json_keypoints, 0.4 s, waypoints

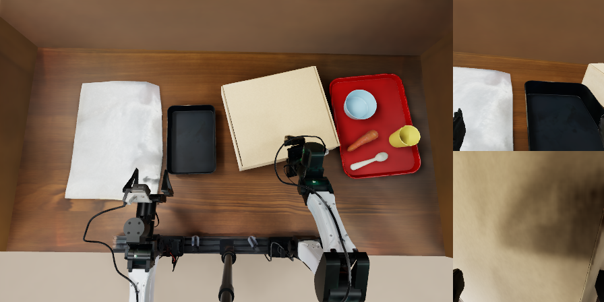R 343 -221 94, 62 17 -77, -75 -17 -64, 94. L 243 242 184, 100 -4 -8, -3 -99 12, 95. Camera 154 0 1056, 18 0 -98, 1 -100 0
{"right": {"points": [269.1, -241.8, 186.5, 385.8, -211.1, 130.8, 300.4, -230.7, 57.8]}, "left": {"points": [123.2, 247.0, 193.0, 241.0, 185.3, 190.2, 244.4, 299.3, 176.9]}}

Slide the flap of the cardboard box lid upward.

{"right": {"points": [287.7, -239.1, 236.0, 404.5, -210.3, 179.1, 317.7, -230.4, 106.7]}, "left": {"points": [123.2, 246.9, 193.1, 241.0, 185.3, 190.4, 244.4, 299.3, 177.1]}}
